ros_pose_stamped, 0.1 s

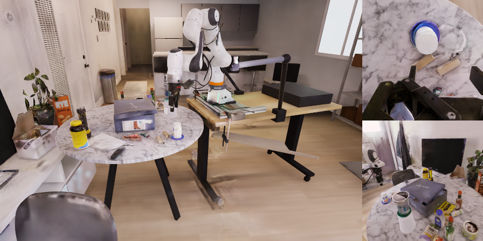R 447 351 198, 3 -1 -100, 55 84 1, 79. Camera 779 1530 635, -28 -88 -39, -95 30 0
pose: {position: {x: 0.4468, y: 0.3509, z: 0.1984}, orientation: {x: 0.286, y: 0.958, z: 0.001, w: 0.015}}
gripper: {position: 0.0785}

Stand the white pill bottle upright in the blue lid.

pose: {position: {x: 0.4465, y: 0.3531, z: 0.2007}, orientation: {x: 0.276, y: 0.961, z: 0.001, w: -0.002}}
gripper: {position: 0.0784}
